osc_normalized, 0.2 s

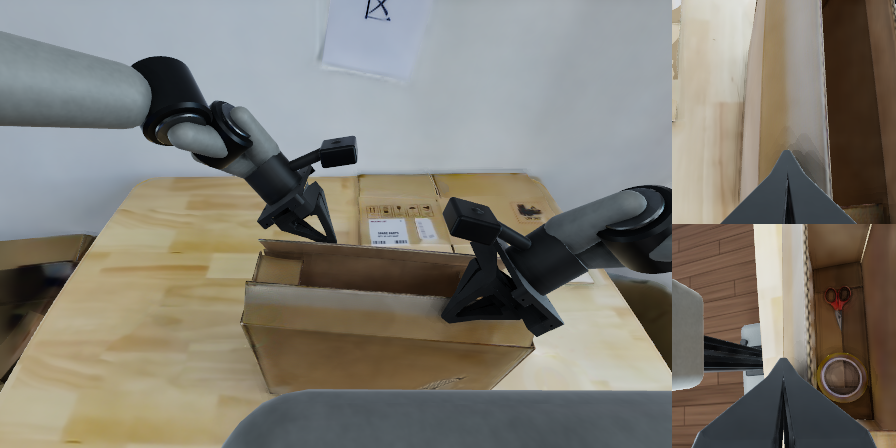R 252 -76 327, -14 65 -75, 96 -9 -26, 0. L 366 68 325, -26 -62 -74, -96 8 26, 0. Base. Camera 66 62 671, 69 -1 -72, 0 -100 1

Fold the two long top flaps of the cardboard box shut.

[0.024, -0.003, -0.012, 0.006, -0.001, -0.001, 1.00, -0.028, 0.001, -0.015, 0.000, 0.000, 0.000, 1.00, 0.000, 0.000, 0.000]
